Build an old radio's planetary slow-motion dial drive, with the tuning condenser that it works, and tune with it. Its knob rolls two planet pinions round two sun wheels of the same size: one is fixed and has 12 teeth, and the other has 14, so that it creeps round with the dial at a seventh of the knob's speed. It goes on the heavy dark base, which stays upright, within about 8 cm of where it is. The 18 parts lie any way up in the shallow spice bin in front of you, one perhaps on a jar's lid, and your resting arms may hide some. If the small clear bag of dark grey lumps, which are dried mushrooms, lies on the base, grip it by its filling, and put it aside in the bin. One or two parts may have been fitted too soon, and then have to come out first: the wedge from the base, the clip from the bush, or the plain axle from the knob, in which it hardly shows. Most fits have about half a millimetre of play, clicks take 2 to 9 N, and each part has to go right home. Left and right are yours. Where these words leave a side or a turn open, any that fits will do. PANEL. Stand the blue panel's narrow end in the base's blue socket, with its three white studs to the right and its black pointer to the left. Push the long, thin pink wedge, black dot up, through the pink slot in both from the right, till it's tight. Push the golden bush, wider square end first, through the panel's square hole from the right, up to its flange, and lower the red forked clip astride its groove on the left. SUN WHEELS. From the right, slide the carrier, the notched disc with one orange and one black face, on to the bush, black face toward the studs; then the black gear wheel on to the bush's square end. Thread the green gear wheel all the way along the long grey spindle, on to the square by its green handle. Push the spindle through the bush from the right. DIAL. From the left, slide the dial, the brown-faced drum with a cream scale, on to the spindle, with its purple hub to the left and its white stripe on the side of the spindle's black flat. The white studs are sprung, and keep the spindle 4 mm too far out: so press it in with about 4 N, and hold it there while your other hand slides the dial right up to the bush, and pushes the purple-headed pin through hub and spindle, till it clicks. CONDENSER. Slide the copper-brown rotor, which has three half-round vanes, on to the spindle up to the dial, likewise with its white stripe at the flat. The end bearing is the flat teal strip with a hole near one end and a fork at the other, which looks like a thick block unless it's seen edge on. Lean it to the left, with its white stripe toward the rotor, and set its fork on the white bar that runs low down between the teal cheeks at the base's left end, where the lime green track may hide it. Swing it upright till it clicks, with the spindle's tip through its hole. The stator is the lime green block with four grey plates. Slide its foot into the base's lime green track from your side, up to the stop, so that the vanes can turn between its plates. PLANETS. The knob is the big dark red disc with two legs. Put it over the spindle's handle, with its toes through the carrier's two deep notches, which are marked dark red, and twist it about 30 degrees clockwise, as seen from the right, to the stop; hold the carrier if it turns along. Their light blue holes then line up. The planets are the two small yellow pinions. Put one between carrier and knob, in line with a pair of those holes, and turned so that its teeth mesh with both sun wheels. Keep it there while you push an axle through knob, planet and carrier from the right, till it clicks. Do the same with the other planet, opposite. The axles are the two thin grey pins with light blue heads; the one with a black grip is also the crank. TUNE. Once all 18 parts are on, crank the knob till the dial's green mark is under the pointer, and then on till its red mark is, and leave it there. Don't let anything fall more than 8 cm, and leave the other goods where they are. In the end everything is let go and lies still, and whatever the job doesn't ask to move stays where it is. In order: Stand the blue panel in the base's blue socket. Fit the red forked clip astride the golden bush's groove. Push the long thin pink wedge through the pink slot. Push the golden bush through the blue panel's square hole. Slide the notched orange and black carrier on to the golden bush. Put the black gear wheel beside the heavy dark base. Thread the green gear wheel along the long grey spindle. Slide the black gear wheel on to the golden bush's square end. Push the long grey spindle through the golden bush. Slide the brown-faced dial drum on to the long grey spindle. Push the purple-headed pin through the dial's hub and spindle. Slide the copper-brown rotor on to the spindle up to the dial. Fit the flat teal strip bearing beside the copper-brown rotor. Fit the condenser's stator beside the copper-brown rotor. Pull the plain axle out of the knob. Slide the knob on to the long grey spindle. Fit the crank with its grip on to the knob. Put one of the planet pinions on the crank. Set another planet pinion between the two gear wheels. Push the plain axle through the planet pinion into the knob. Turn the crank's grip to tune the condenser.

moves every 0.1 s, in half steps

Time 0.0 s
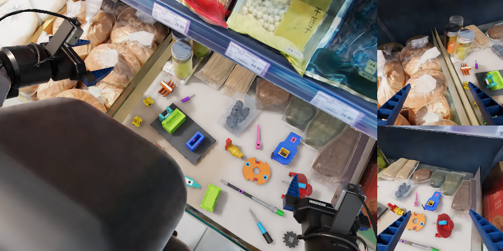C570 R573667278523557579596498473101e517654180 L440670362559559555567503426101e370650271

L504498499502502499500e498500501
L513488498505506497500e496496501
L525476495510512493500e492492503
L536464492515518490500e488490503
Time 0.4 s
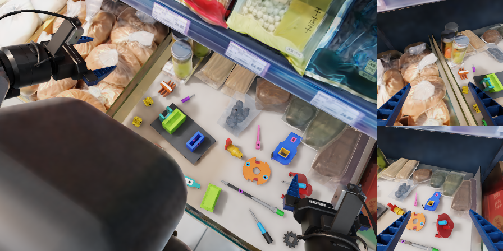C570 R573667278523557579596498473101e517654180 L444666362565553555562505422101e369649271

L545452488518522488500e485486506
L550442488521524485500e480482506
L551430487526524482500e478478507
L548420485529522478500e475476505
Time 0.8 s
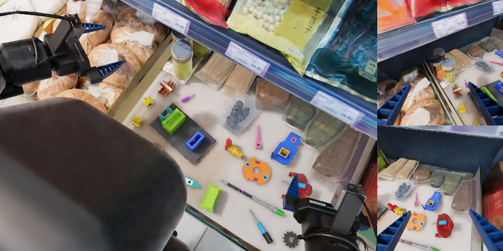C570 R573667278523557579596498473101e517654180 L455651359580534550549514414101e365645273

L541414486529518475500e475472505
L532410493529514475500e474470508
L522408500528506474500e473468511
L505410511525498473500e474466508
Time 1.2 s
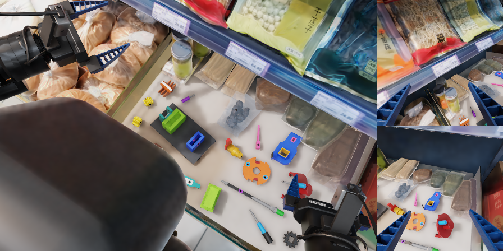C570 R573667278523557579596498473101e517654180 L461631359587506549546524415101e360639274

L492418520522492475500e475464510
L477430537520482479500e475462512
L463450549513476484500e477462513
L455470558507470488500e480462514
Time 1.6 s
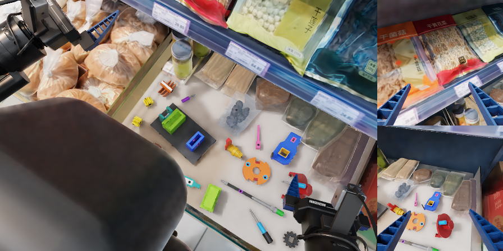C570 R573667278523557579596498473101e517654180 L455616368578486561562528427101e355631277

L443492565502464496500e480462514
L436512566497464502500e483462514
L432532563491462508500e485464513
L427552560487462516500e486466515
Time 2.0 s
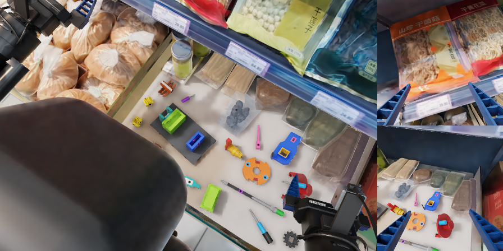C570 R573667278523557579596498473101e517654180 L440620382558490581580529447101e351624280

L429564548485466520500e487466513
L429570538482468524500e490470514
L431576527481470525500e492474513
L438572516480476523500e493476512
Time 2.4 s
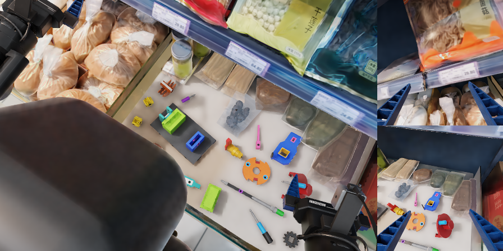C570 R573667278523557579596498473101e517654180 L425635390537510592584538462101e349618282

L448564506481482522500e495480511
L458550502486486519500e497484509
L470540499488490515500e498490508
L482524498491494508500e499494506
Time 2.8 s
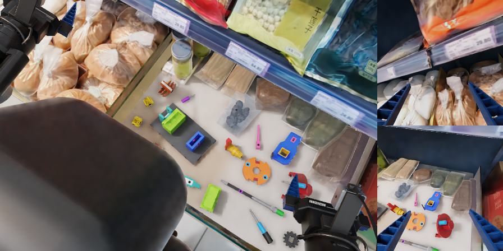C570 R573667278523557579596498473101e517654180 L416644391526523594583545466101e349615284

L494508499e499498503
hold
hold
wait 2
R499496503502498499500e502500499
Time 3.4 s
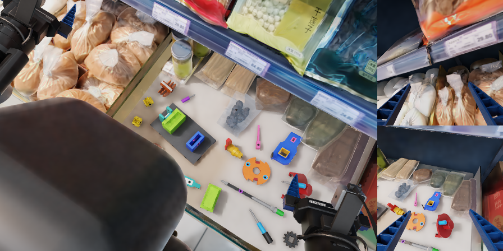C570 R573667278523556579596498474101e518654180 L416645391525524594583545466101e349614284

R493486512505494497500e502498496
R487474521510488493500e504494492
R481460530517482489500e507490488
R478448535521480485500e509488484
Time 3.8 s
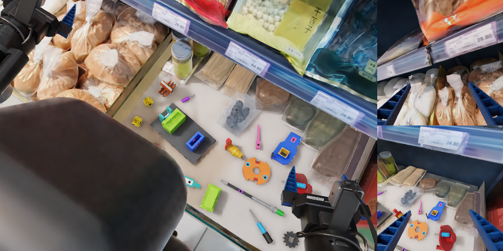C570 R570660284518546587598493484101e519653178 L416645391525524594583545466101e349614284

R472436536525480483500e511484480
R467424537529478483500e514482478
R466414535534478482500e517480479
R474406530535484484500e519476478
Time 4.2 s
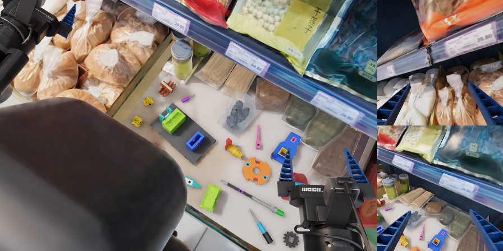C570 R564644291509525596598483495101e521650174 L416645391525524594583545466101e349614284

R482402520536490485500e519474475
R489400512539494486500e519472475
R505404504538500489500e519470475
R524414496534508494500e520468477
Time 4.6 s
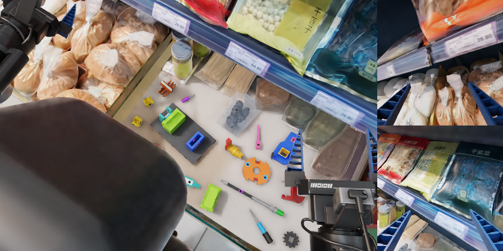C570 R563619294507491599596474491101e526643169 L416645391525524594583545466101e349614284

R541426489529518497500e520466477
R556444483523524501500e520466477
R567462478517528503500e520466479
R580486475508532504500e521464481
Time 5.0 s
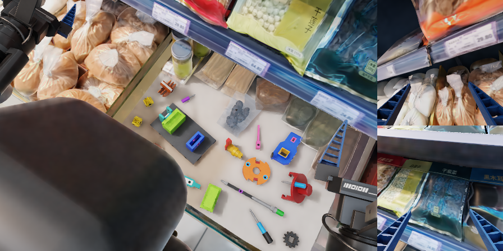C570 R577607290526475593592477468101e530637165 L416645391525524594583545466101e349614284

R585510471500534510500e520464484
R585532469491536511500e519466485
R581552466483536511500e518468488
R573564465480532514500e518470490
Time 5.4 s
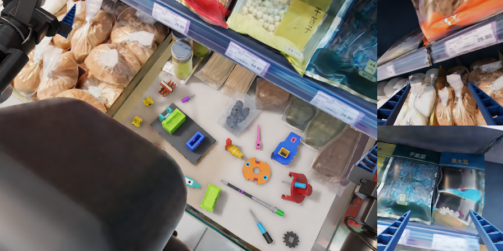C570 R595615282552485584582481446101e534630162 L416645391525524594583545466101e349614284

R563574464476530514500e516472492
R555580463472526512500e515474494
R538576464472520512500e513476494
R531570464473518511500e511480495
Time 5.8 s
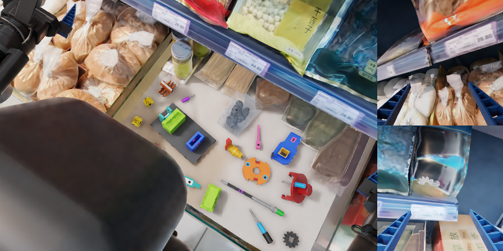C570 R605629275566504575573477436101e537625161 L416645391525524594583545466101e349614284

R520558469477514509500e511484498
R511542478483510507500e506488498
R505524489491504504500e504494499
R499510498e502498499
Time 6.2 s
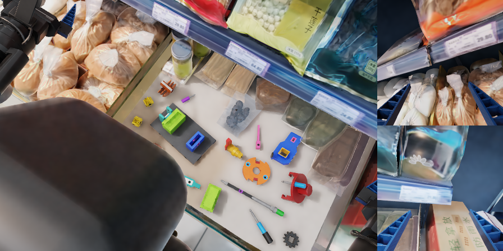C570 R608638271571516568570472434101e538623160 L416645391525524594583545466101e349614284

hold
hold
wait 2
R503516505501502504500 L511512495496502498500
R505530511501504509500 L525524490489504495500
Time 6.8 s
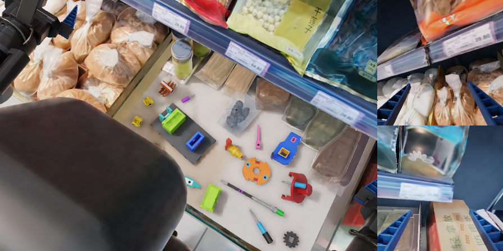C570 R609640271572518568570473433101e539624162 L418646390526526593583544464101e349614285

R508560526504506519500 L550550478478508489500
R511586538505508528500 L572568470470510484500
R505598547501510530468 L586572459465514485469
R496600551500510532468 L589568454467518486469
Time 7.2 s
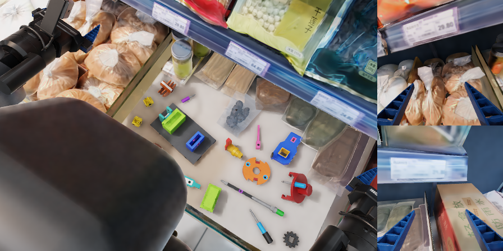C570 R610656277572529563569486429087e544631169 L430658384535540584583528452088e350614293

R482600556496506534482 L592562447468520488483
R477598555494504533500 L593556441468520488500
R468590556491502530500 L593546434469522490500
R459590557488502528500 L593540430472524490500
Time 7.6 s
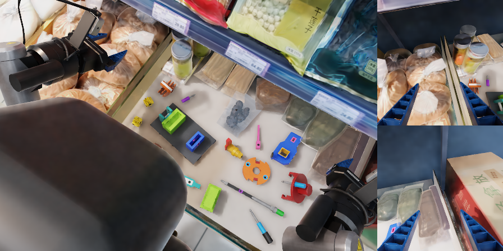C570 R604681288563552557567499426070e550640184 L452671370553556564575505434071e355614305

R450584561486500526500 L591532424472526490500
R441580562484496526500 L587530419470526491500
R435574561480494523500 L582522415474528494500
R431570559477494523500 L582516410476528492500
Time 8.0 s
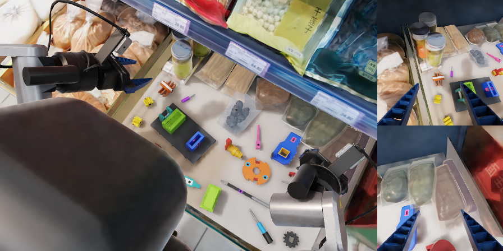C570 R592699299551571549569501427070e552646201 L470677352567564539560486421071e361615313

R421564558469490519500 L576508405474530494500
R417558556462486516500 L571504398474532494500
R420542550455484509500 L562500402478532496500
R431528537447484500500 L556498401478530496500
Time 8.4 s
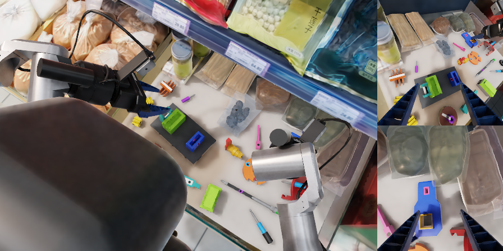C570 R578710305540586530574488434070e552649221 L483678333574566514542470414071e367616320

R460518530466488499500 L541496429483522497500
R487514523486494500500 L526498453489514498500
R501510504494500499500 L513500479496506498500
R496502505 L504500495
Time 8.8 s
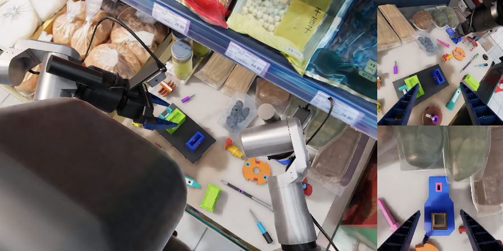C570 R573714309540590517577477441070e550648234 L489677322576565500531463413071e371618324

hold
R497500502
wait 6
R503508505
R507516510
